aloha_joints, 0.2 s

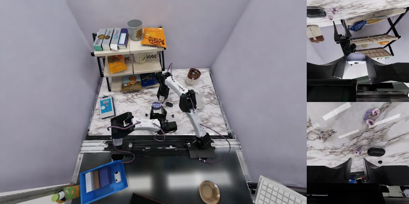R joints 32 146 137 -82 0 47, 379 -34 54, -2 0 -100, -26 -96 0, 38. L joints -78 105 65 -47 -67 103, 236 20 165, 91 17 -38, -12 98 15, 63. Camera -166 47 964, 49 0 -87, -1 -100 0
[-1.365, 1.826, 1.127, -0.812, -1.173, 1.793, 0.60, 0.557, 2.545, 2.398, -1.432, 0.001, 0.822, 0.37]

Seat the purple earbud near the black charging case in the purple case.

[-1.365, 1.826, 1.127, -0.812, -1.173, 1.793, 0.21, 0.559, 2.552, 2.405, -1.442, 0.003, 0.818, 0.37]
